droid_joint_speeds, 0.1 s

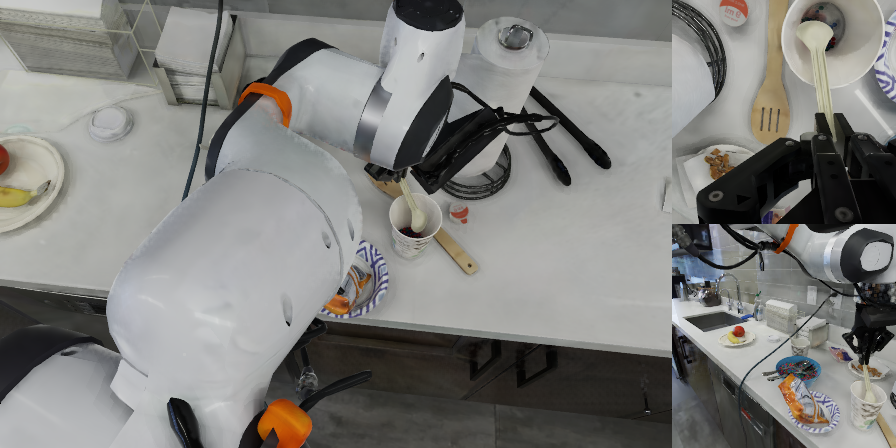R joints -30 21 5 -97 0 124 -69, 615 -292 180, 9 -2 -100, -67 73 -8, 9. Camera 167 -207 873, 46 2 -89, 2 -100 -1

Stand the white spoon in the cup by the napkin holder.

[-0.20, -0.74, 0.04, -0.85, 0.80, 0.70, -0.72, 0.99]
